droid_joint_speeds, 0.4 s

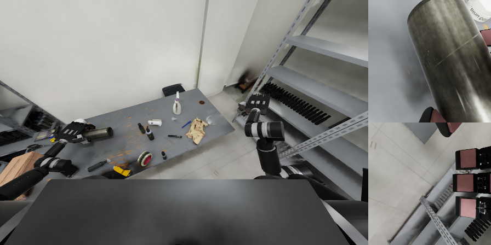R joints 130 -77 -110 -104 -39 73 18, 626 -487 322, 76 15 -63, 16 -99 -4, 40, tips -23 92 160, -33 131 159, -39 153 137, -35 171 109. L joints 52 30 158 53 117 -29 -1, 560 817 73, 42 -64 -64, -71 -67 21, 69, tips -40 -90 161, 6 -181 187, -7 -198 157, -14 -210 125. Torso joints 10. Base. Camera 113 -3 867, 61 -1 -79, 0 -100 1

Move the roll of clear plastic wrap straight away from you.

[0.00, 0.00, 0.00, 0.00, 0.00, 0.00, 0.00, 0.67, 0.000, 0.000, 0.000, 0.000, 0.000, 0.000, 0.000, 0.000, 0.000, 0.000, 0.000, 0.000, -0.09, 0.27, 0.08, -0.54, 0.39, -0.17, -0.40, 0.44, 0.000, 0.000, 0.000, 0.000, 0.000, 0.000, 0.000, 0.000, 0.000, 0.000, 0.000, 0.000, 0.000, 0.000, 0.000, -0.015]
